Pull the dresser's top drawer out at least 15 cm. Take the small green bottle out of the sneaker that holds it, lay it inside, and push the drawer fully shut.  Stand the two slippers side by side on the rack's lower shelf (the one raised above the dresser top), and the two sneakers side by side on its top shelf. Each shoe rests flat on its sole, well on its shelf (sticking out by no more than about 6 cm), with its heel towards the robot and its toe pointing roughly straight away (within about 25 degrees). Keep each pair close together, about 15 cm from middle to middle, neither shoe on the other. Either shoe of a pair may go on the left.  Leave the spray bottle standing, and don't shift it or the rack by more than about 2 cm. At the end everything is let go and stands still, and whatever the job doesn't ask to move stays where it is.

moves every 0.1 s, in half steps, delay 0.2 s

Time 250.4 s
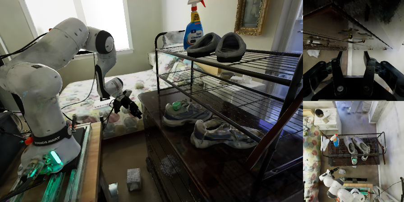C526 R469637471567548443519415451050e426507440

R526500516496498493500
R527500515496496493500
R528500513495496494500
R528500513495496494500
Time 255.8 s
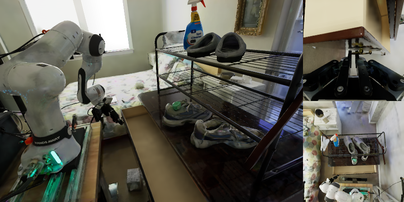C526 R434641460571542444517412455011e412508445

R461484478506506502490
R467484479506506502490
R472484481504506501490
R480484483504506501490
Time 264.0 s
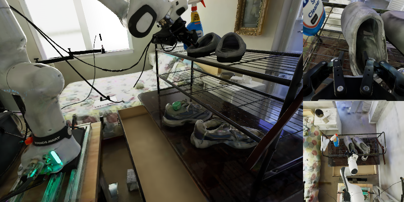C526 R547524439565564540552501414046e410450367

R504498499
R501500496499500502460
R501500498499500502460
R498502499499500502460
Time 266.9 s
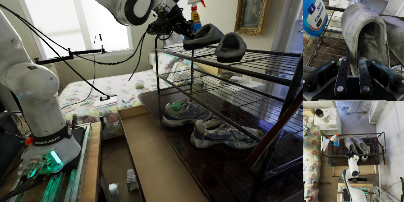C526 R542514435565565540552500415017e403449360

R504502501
R504502501
R504502501
R504502501
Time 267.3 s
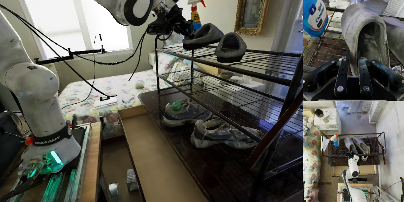C526 R542514435565564540552500415017e403449360

R504502501
R504502501
R504502501
R504502501
R504502501
R504500501
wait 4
R477494499499506502490
R451488497496510505490
R421486492495514509490
R397486487493516515490
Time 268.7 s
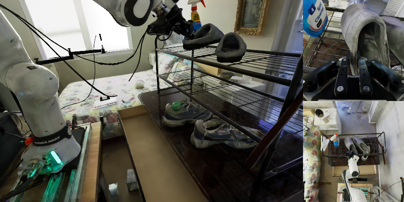C526 R542514436566564539551500414017e402449360

R381484478493518517490
R404486473494514513490
R402488470493514510490
R399492467492516512490
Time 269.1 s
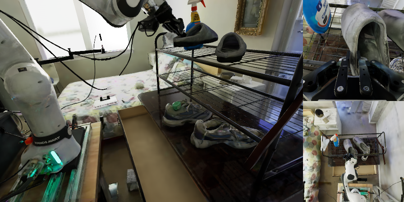C526 R532512438565568533545501410017e394448359

R389494468490520514490
R406494471493516510490
R402492470491518510490
R399494467490518512490
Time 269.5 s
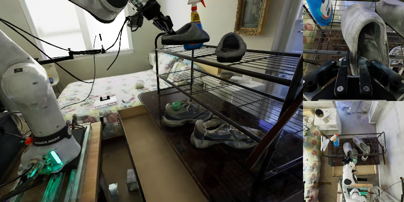C526 R520509437564572528538502408017e383450356

R391494467488520513490
R411494469491516510490
R407492467491518510490
R404496464490520512490
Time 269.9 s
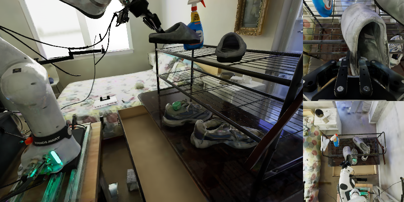C526 R508507436562576522532501405017e374452353

R393496467490522514490
R411498471493518510490
R406500473492518512490
R400504471491518514490
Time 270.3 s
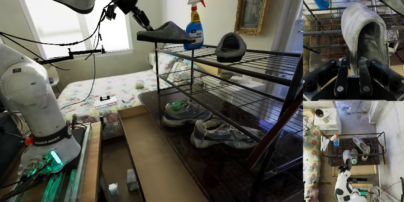C526 R496505435560579514524499403017e366455350

R393506473491520516490
R396528477492522520490
R402550478490522524490
R432578483492518525490
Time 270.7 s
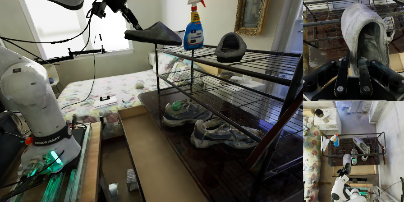C526 R485504433557582507516497401017e360458348

R458598487492516525490
R478610489492514525490
R499612496494512521490
R517606505495508515490
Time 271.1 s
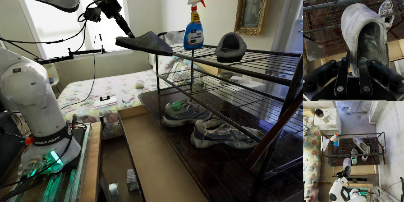C526 R476513432550587500509496400017e358459348

R531602514497506510490
R526578512498506506490
R535568515498506501490
R547562518497504495490
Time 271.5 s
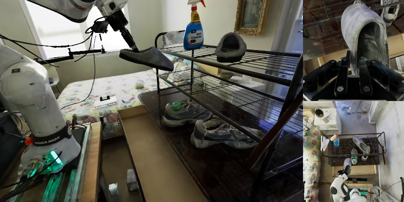C526 R479527433544590498506495400017e364455353

R561564521499502491490
R548554513498502493490
R552556514498502493490
R557556518497502491490
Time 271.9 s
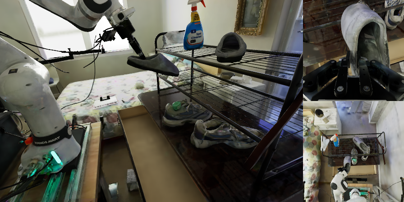C526 R486535438546589498505496400017e370452360

R564560522498502487490
R551550518499504491490
R557550520499502491490
R567546521499500489490
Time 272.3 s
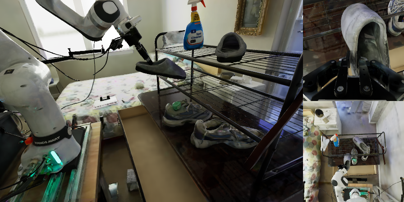C526 R495542441551586499504496400017e378449367

R579548522500500487490
R564540517500500492490
R569540515501498490490
R578538513502496486490
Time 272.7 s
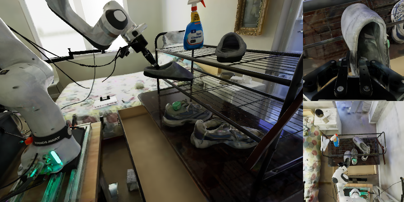C526 R503549444556583500505497400017e387448373

R588540512503496482490
R570534509502496488490
R577532509504496487490
R583528509505494485490
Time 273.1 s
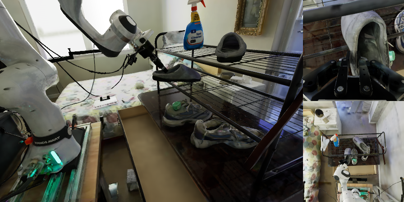C526 R514554445563578502507497400017e398449377

R592526507506492481490
R577522507505494485490
R570524509505494489490
R563520513505496491490
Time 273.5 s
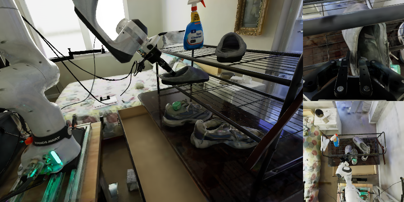C526 R524559446569572506511498401017e411450378

R559516512502496492490
R554512508502498492490
R546508506500500492490
R541506504500500494490
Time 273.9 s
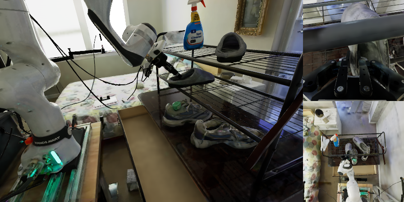C526 R532563447571569510514500401017e421453377

R535504500
R534502500
R530502497497504495490
R530506497497504495490
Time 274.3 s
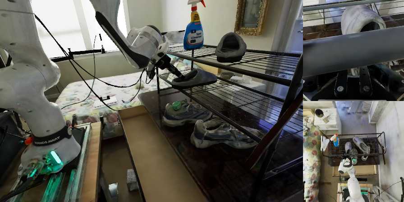C526 R536565449572568512516501401017e426455377

R526506496497504495490
R521506494
R516504495
R512504493497504497529
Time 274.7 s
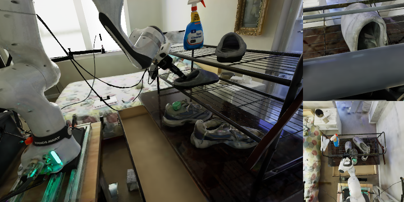C526 R538566449573568512516501401017e428456377

R511504493497504497529
R511504493497504497528
R510500495499502498519
R505498497498502499510
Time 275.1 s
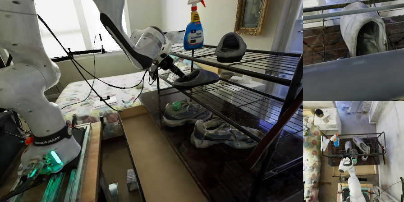C526 R539567449573567512515501401031e429457378

R502496499
hold
hold
hold
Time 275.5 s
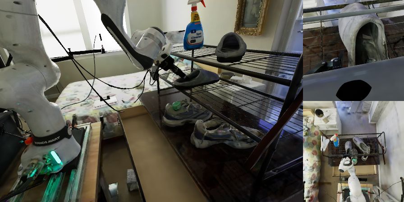C526 R540567449574567511514500401046e430457378

hold
hold
hold
hold
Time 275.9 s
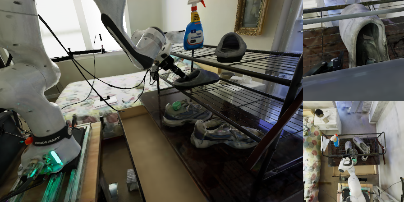C526 R540567449574567511514500401046e430457378

hold
hold
hold
hold
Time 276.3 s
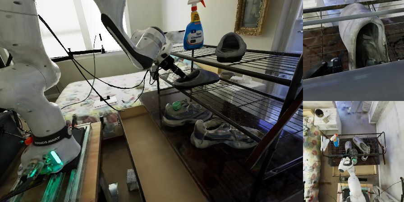C526 R540567449573567510514500401046e430457378

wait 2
R478488497
R458478493
R435466488
R415458482
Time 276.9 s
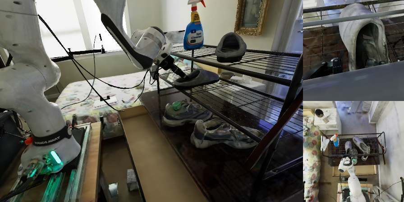C526 R540566449573567510514500401046e429457378

R406466465499502504540
R404476452498502506540
R417504431498506514540
R431526418496508520531
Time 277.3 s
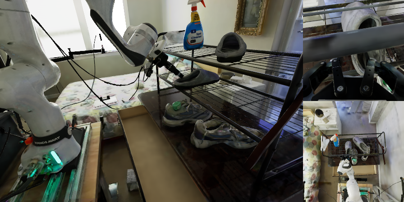C526 R531562448573568510513500401054e421453378

R447536419498508520522
R454546423499504523513
R454550425499502523505
R451554427499500523500
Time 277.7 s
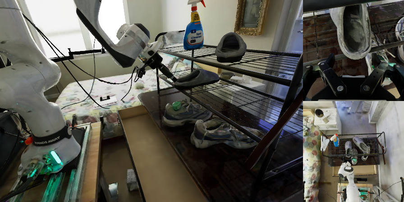C526 R523565438567574504509498400086e412450377

R446554429499494523500
R443554434501490523500
R442554436501488523500
R442554436502484521500
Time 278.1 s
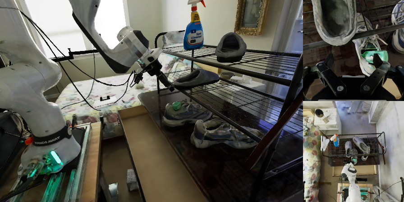C526 R517574427557582502509496400089e412450375

R442554438502480520500
R443554441502480520500
R458538460502486513500
R464536466503486511500
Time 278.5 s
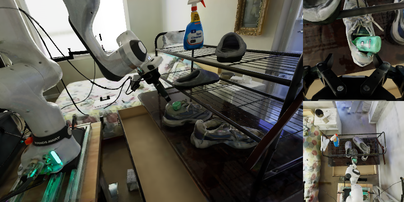C526 R510583417547588505517496402089e412450373

R468534474503484509500
R471536472505484510500
R474536475506486508500
R479534481506488508500
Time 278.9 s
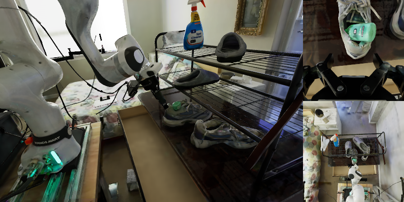C526 R505588410541591507525496403089e413450372

R484526491506492506500
R485522495507492504500
R487518496507492504500
R487518494505492504500
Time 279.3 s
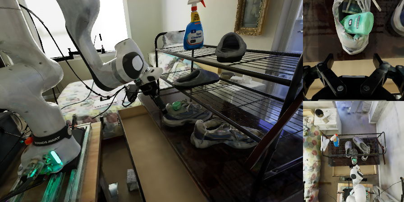C526 R503592407538592509529497404089e415451370

R486520491505492504500
R486520491507492504500
R487518494507492504500
R488514498505494504500
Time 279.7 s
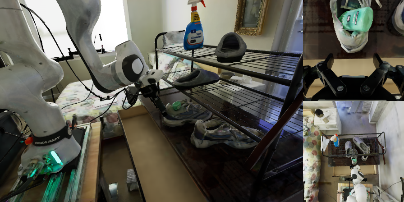C526 R503593405537592509532497405089e417451370

R489510501506496502500
R489506507506498502500
R491506508506498502500
R491506508506498502500
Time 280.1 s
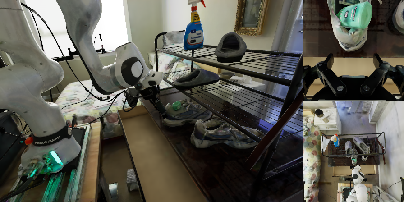C526 R502595404536593510534497406089e418452369

R492504506
R495504503
hold
hold
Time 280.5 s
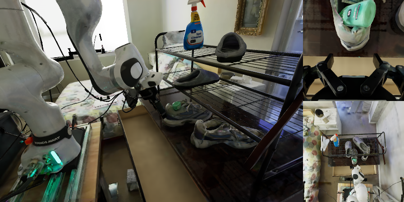C526 R501595405535593512535499406089e419452369

hold
hold
hold
R523502507
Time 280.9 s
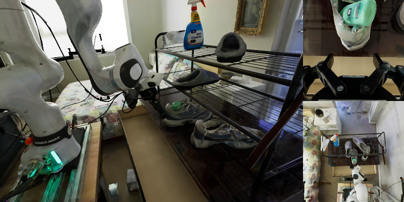C526 R501596405535593513535500406089e419452369

R545504516
R569508527
R586510535
R570514530
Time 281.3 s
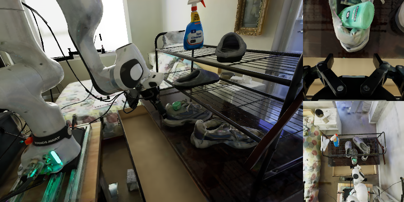C526 R503595405535593513534501406089e420452368

R566516529
R559516524
R556512523
R552510520
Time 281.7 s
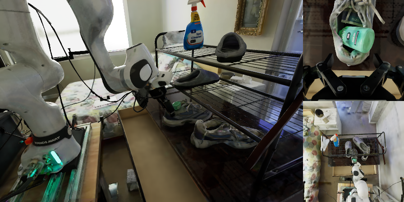C526 R512596409536592515535502406089e427455368

R537508516
R533506514
R529506513
R529504513
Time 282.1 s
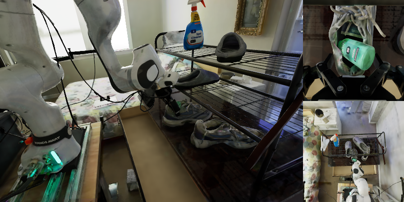C526 R518597411535592515535502406089e431457368

R529504513
R529504513
R529504513
R524502510
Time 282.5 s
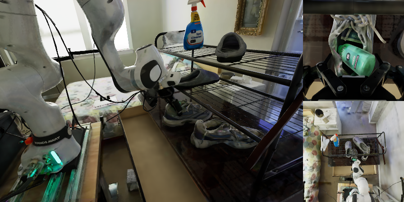C526 R521598412535592515535502406089e433458367

R520502508
R515502507
R513502504
R511500504
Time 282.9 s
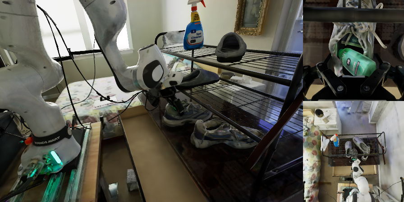C526 R522598413535592515535502406089e435459367

R511500504
R511500504
R511500504496502501460
R511500504496502501460
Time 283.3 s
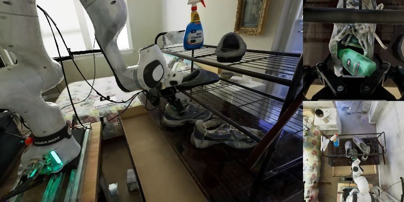C526 R523598413535592515535502406089e435459367

R510500501496502501460
R508502500496502501460
R508502500496502501460
R508502500
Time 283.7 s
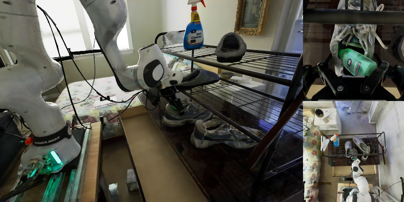C526 R523598413535592515536502407086e435459367

R508502500
R508502500
R508502500
R508502500
R508502500
R508502500
R508502500
R508502500
R508502500
R508502500
R510502501
R494490494
R476480489
R451476481496506501490
R429472474496508501490
R421466478495520503490
R424460483497530503490
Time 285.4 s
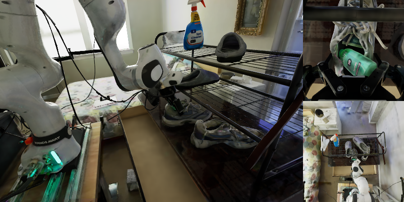C526 R521598413535593515535502406086e433458367

R428454490497542503490
R431448493497550503490
R432442496496556501490
R434438498496558501490
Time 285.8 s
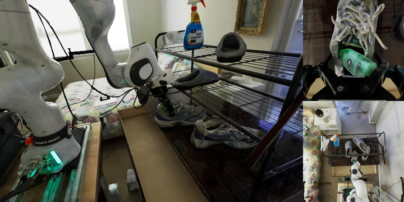C526 R511596411532594511523504403086e425454369

R434438498494558500490
R439438496494554500490
R452446494494544498490
R450436493495544496490
